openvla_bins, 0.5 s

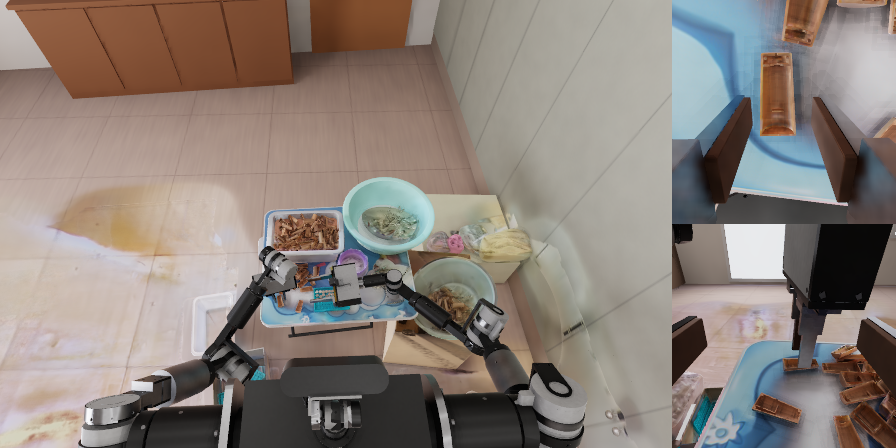R -83 233 1340, -99 16 1, -13 -82 56, 74. L -209 276 1416, 2 62 79, 96 -23 16, 29. Camera 1357, 1 -57 -82

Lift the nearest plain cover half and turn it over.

128 128 128 128 128 128 255 127 137 138 128 128 128 91
